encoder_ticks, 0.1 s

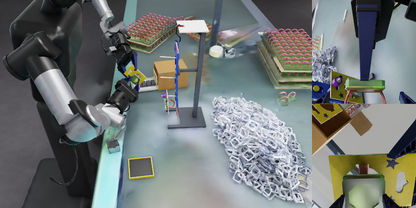R joints -44 -46 87 -102 117 30 -72, 295 98 195, 31 95 -8, -72 29 63, 40. L joints -28 94 -68 -121 -161 29 -64, 280 138 216, 28 -89 -36, -63 12 -77, 73. Camera 384 -1032 962, 1 78 -63, 100 -2 -1
1549,1523,3037,882,3377,2384,1224,40,1733,3116,1276,674,218,2376,1321,73

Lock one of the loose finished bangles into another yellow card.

1549,1530,3031,885,3372,2377,1218,28,1733,3116,1276,674,218,2376,1321,62
